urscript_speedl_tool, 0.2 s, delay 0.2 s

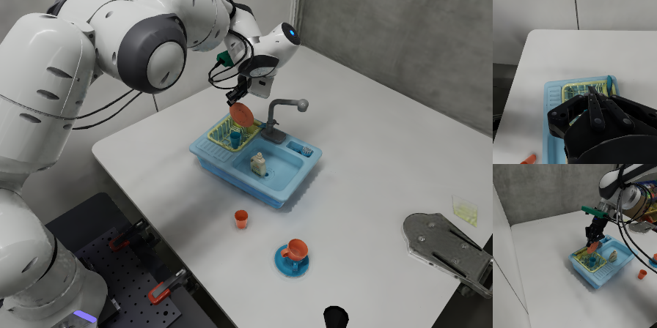R -47 657 877, -48 83 28, 63 11 76, 2. Camera 878, 0 74 67, 100 -1 0

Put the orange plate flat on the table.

speedl(in_tool([-0.010, -0.095, -0.016, -0.09, 0.10, -0.24]), a=5)
rq_move(255)
